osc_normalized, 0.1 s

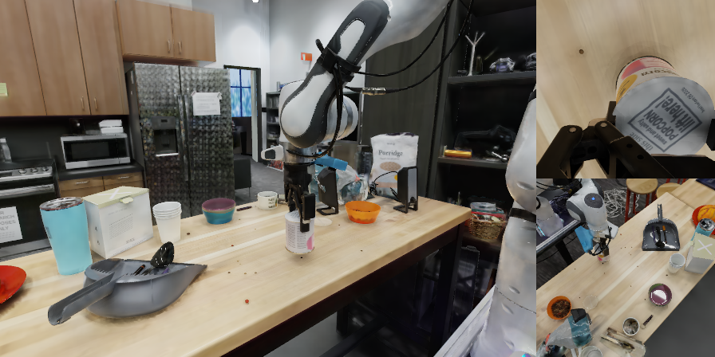R 440 52 101, 0 -2 -100, -92 39 -1, 73. Camera -27 520 385, 76 -60 -24, -63 -78 -2

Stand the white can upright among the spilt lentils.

[0.002, -0.049, -0.006, 0.002, 0.000, 0.008, -0.37]
